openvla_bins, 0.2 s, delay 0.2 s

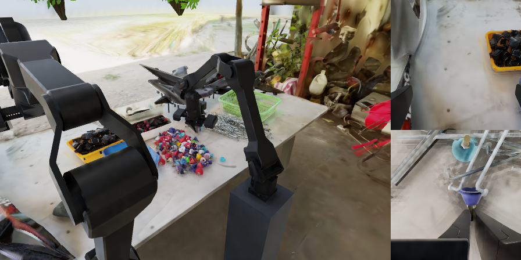R 5 2 1037, 11 73 68, 90 22 -37, 2. L -367 -26 537, -52 30 80, 73 -33 60, 86. Camera 518, 0 -87 -48

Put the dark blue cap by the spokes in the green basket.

131 115 122 128 128 128 0 128 128 128 128 128 128 255
